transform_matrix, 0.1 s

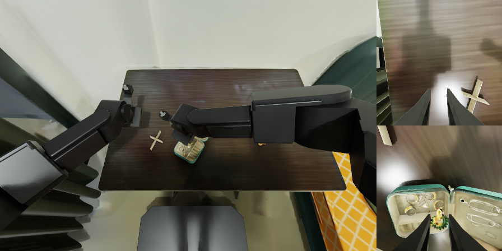R 503 21 65, 15 -8 -99, 84 -52 17, 24. L 558 230 88, 37 -3 -93, -8 -100 0, 21. Base. Camera 221 24 637, 50 0 -87, 0 -100 0
right matrix: 0.528 0.836 0.148 0.503 0.849 -0.523 -0.077 0.021 0.013 0.167 -0.986 0.065; gripper: 0.024
left matrix: 0.925 -0.079 0.371 0.558 -0.075 -0.997 -0.025 0.230 0.372 -0.005 -0.928 0.088; gripper: 0.021
base: 0.000 0.000 0.000

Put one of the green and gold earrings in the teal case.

right matrix: 0.531 0.835 0.147 0.503 0.848 -0.524 -0.081 0.020 0.009 0.167 -0.986 0.062; gripper: 0.020
left gripper: 0.022
